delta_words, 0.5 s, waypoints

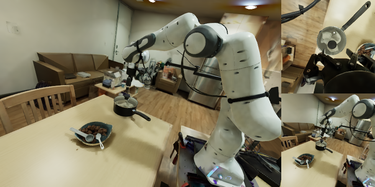R -31 336 841, 0 100 0, -9 0 -100, 88. Camera 554, 8 39 92, 98 -20 0

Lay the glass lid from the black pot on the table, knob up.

R down 87 away 5 tipaway 0
